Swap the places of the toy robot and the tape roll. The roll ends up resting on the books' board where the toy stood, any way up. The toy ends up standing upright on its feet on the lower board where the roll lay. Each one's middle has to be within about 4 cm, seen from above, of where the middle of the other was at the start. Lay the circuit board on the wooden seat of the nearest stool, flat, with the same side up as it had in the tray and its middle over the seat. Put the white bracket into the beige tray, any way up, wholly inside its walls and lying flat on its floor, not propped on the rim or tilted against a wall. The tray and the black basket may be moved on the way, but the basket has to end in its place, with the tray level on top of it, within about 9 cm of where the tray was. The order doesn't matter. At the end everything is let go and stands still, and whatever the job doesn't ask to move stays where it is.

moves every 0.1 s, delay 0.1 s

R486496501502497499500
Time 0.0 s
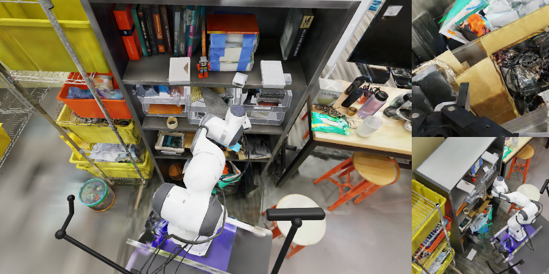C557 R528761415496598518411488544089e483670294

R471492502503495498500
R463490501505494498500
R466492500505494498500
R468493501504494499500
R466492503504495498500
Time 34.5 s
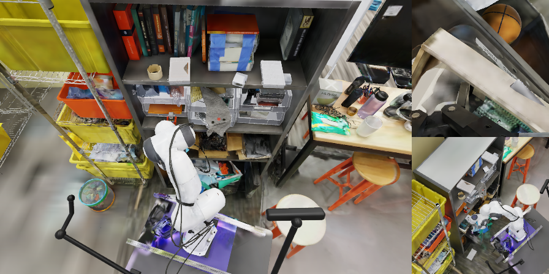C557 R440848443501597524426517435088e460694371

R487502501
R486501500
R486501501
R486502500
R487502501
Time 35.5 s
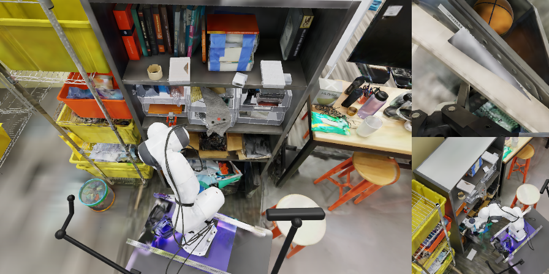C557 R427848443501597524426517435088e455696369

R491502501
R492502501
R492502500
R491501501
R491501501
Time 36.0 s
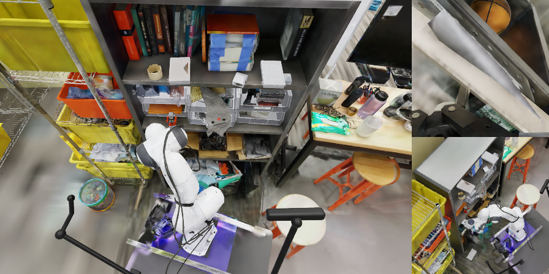C557 R424848443502597523426517435088e453697369

R493501500
R493501500
R493501500
R493501500
R493501500
R493501500
R493501500
R493501500
R493501500
R493501500
R493501500
R493501500
R493501500
R490497501502500502500
R486494502503500504500
R486489501507498507500
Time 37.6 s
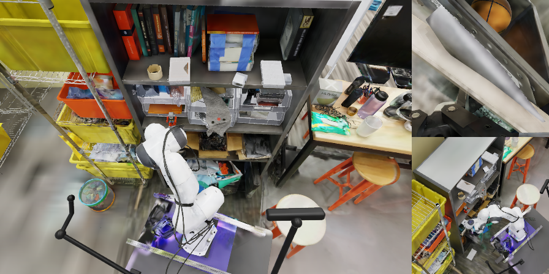C557 R424847444501597526425518436088e453696368

R486485500510496510500
R485484498511495511500
R485486498510496511500
R484487500510499510500
R484488500509501510500
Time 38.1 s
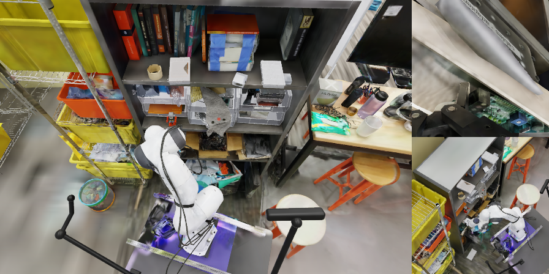C557 R422839445485589542424517437088e450696365

R484490501507504509500
R483490501506505509500
R483489502505507508500
R483490502505508508500
R484491503503509508500
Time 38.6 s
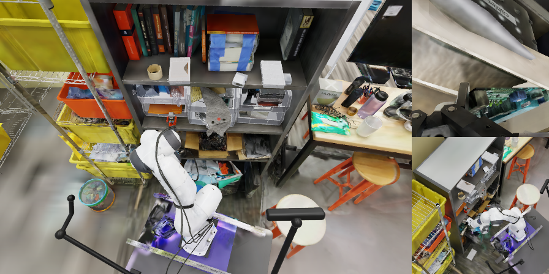C557 R418833447480582553414510451089e446696362

R484492503502510509500
R485492503501510509500
R485490503501510509500
R487489503500509510494
R489489503499509510494
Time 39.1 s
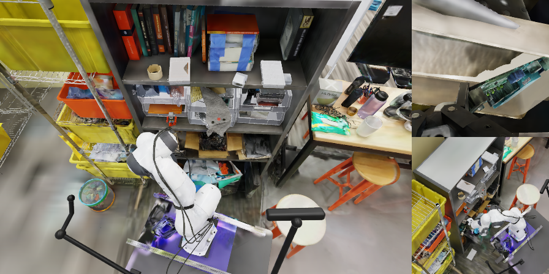C557 R416828449479578558405497470085e446695361

R490490502498509511490
R489490502498509511495
R490490502498508511488
R489490502498508511492
R491492502497508511485
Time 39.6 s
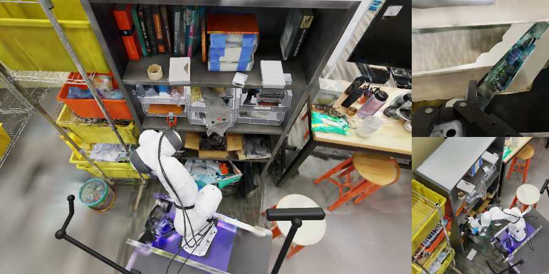C557 R415823451476576560403480487070e450693361

R490492502497508511491
R495495502496508510483
R500494503496509509490
R498498502495509509478
R497502502494508509485
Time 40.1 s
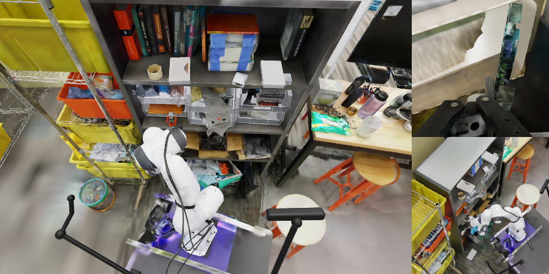C557 R412820452471576558409460507042e454691363

R498506502496505505476
R500508503498502502487
R498509501498501502488
R498507501
R501503502499500501476
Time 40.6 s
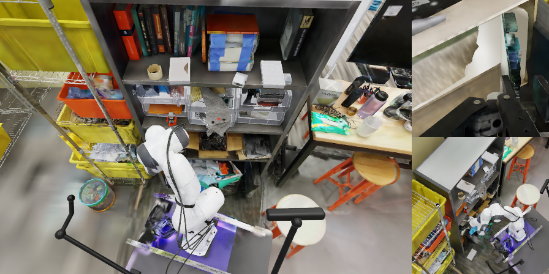C557 R412823453470577556411457512022e456692366

R500501501500500501476
R498500500500500501480
R499500501500500500485
R499500501500500500485
R499501501500500500485
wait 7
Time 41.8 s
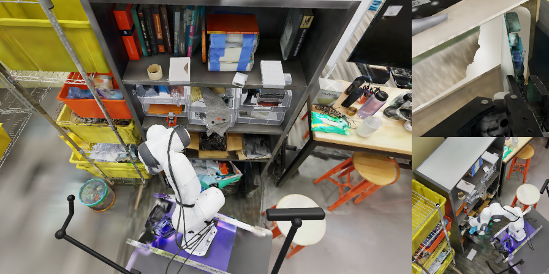C557 R412823453470577556411456513015e457689362

hold
R506488498497506499490
R512476496495511497490
R518466486491512496490
R522467477488511497490
R528477475486508498490
R525481475486506500490
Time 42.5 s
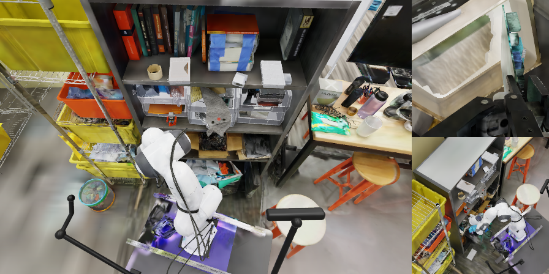C557 R420810446482587546414464536015e461679349

R518488479490503501490
R521493478491503501490
R524497475489504501490
R523496475489504501490
R521500476491502502490
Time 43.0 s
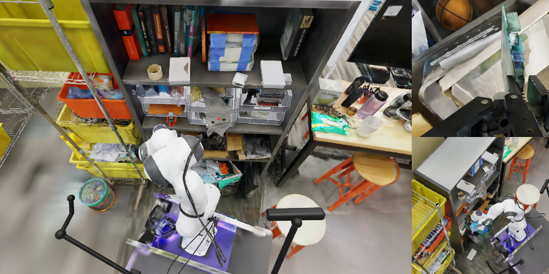C557 R431806433483595527418471549015e473671339

R522510474491502503490
R524513474491502503490
R523510476492502503490
R523510474492502503490
R523512474492502503490
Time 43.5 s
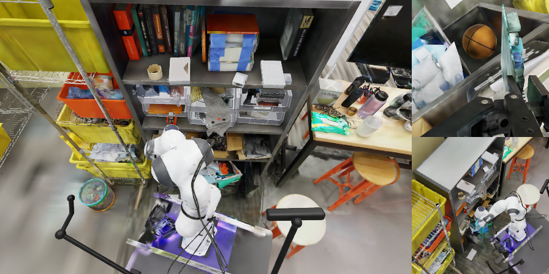C557 R442812420479597513421476557015e480669336

R523512475492502503490
R523512475491502504490
R523512475491502504490
R523511476492502504490
R522511475492502503490
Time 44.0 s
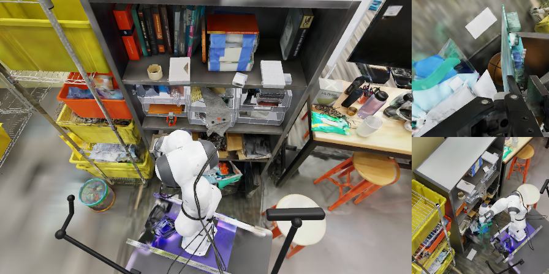C557 R454819408474596498425481564015e484669336

R521511475493501503490
R513506485496501502490
R510505488496501502490
R510506487496501502490
R513507487496501502490
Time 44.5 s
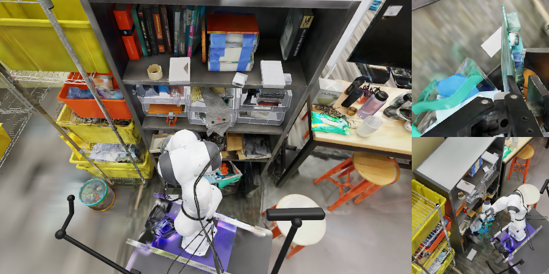C557 R461823400470595490427484567015e485669336

R511505490497501501490
R506504491497500501490
R506503492498500501490
R507503492498501501490
R506503492498501501490
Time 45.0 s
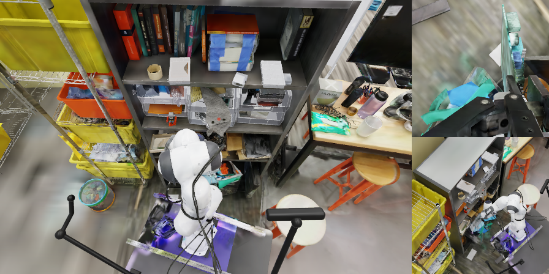C557 R464824397469594487428485568015e485669337

R505503492
R505503494498500500490
R504502496
R502501497
R501500498
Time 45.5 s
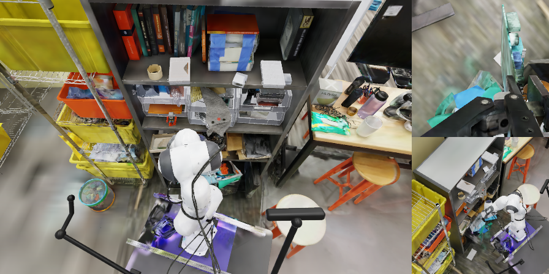C557 R465825396469594485428487568015e485669338

R501500497
R501500497
R501500497
R501500498
hold
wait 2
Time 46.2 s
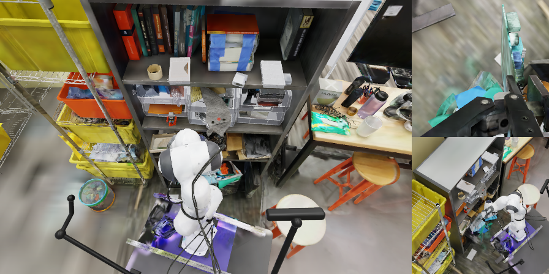C557 R465825395469594485429487569015e485669339

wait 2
R505501503500502499490e499500502
R518504511501508497490e497502506
R539508522501515492490e494504513
R559512529501521488490e491507521
R576513532502527486490e492510528
R592514530503532484490e497513533
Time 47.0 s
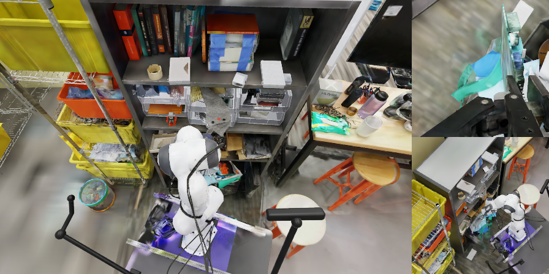C557 R489829406481598496453494588015e484672346

R607515522502536482490e502517539
R617515512502538481490e508521544
R624514499503540480490e516525545
R627514484504540480490e526529544
R626514467503540480490e536532542
